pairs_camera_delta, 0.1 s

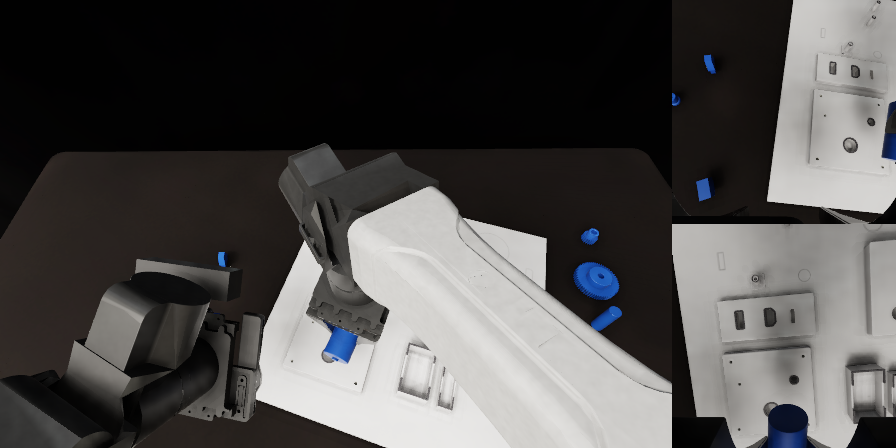R 11 131 481, 8 41 91, 92 33 -22, 29. L -121 178 461, 21 1 98, 97 10 -21, 61. Camera 559, -1 -59 -80

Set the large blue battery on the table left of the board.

R: position x=-5 y=-4 z=+3 rotation rx=+0.6 ry=+1.9 rz=+0.2 grip=-29 | L: position x=+26 y=-6 z=-9 rotation rx=+14.9 ry=+3.3 rz=-0.6 grip=-1
